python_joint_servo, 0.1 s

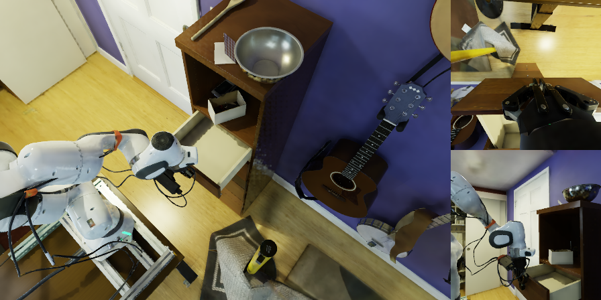R joints -9 -26 -7 -168 0 148 -18, 344 -85 154, 13 2 -99, -7 100 1, 12. Camera 116 -532 1284, 33 31 -89, 68 -73 0
arm.servo_j([-0.160, -0.460, -0.127, -2.932, -0.007, 2.584, -0.320])
arm.gripper.move(0.012)

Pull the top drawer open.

arm.servo_j([-0.205, -0.556, -0.107, -2.994, -0.053, 2.518, -0.297])
arm.gripper.move(0.000)
